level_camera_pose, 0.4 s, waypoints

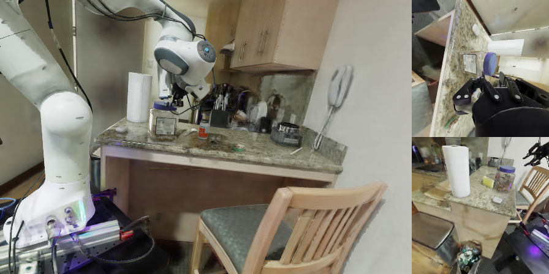R -126 122 926, -35 55 76, -20 -84 51, 45. Camera 336, 4 28 96, 99 -15 0
R469530481465555576480416551045

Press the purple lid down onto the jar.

R470530478464550579479414546045
